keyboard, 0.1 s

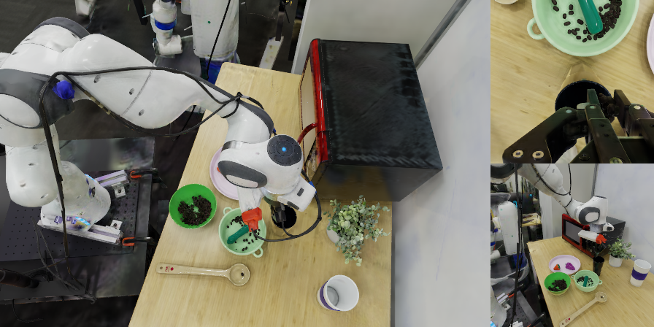R 88 877 308, 2 100 0, -18 0 98, 22. Camera 1056, 0 89 46, 100 -1 0

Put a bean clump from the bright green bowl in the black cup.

> d4 s1 x22
